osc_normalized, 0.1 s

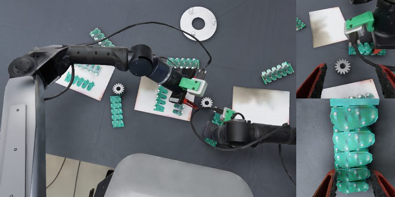R 258 -174 25, 0 1 -100, -22 -98 -1, 36. L 364 -80 139, -20 -80 -57, -97 24 0, 59. Camera 213 51 919, 15 3 -99, 17 -98 0

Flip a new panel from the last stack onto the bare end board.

[0.029, 0.004, 0.025, 0.020, -0.047, 0.107, 0.42, 0.000, 0.000, 0.000, 0.000, 0.000, 0.000, -0.42]
